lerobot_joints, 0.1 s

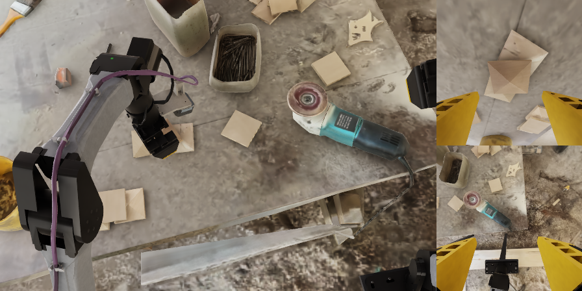R joints -12 76 97 -84 -5 -11, 268 -352 298, 45 -1 -89, 0 -100 1, 93. L joints -22 129 110 -71 -1 46, 409 149 58, 1 1 -100, -92 -38 -1, 92. Camera -7 -7 849, 41 3 -91, -17 -98 -11
{"right_j1.pos": -12.3, "right_j2.pos": 76.4, "right_j3.pos": 96.8, "right_j4.pos": -84.3, "right_j5.pos": -5.1, "right_j6.pos": -11.5, "right_grip.pos": 100, "left_j1.pos": -21.9, "left_j2.pos": 129.0, "left_j3.pos": 110.3, "left_j4.pos": -70.8, "left_j5.pos": -0.6, "left_j6.pos": 45.6, "left_grip.pos": 99}

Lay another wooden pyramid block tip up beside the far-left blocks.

{"right_j1.pos": -12.3, "right_j2.pos": 76.4, "right_j3.pos": 96.8, "right_j4.pos": -84.3, "right_j5.pos": -5.1, "right_j6.pos": -11.5, "right_grip.pos": 100, "left_j1.pos": -22.1, "left_j2.pos": 130.4, "left_j3.pos": 113.8, "left_j4.pos": -72.5, "left_j5.pos": -0.4, "left_j6.pos": 44.9, "left_grip.pos": 100}
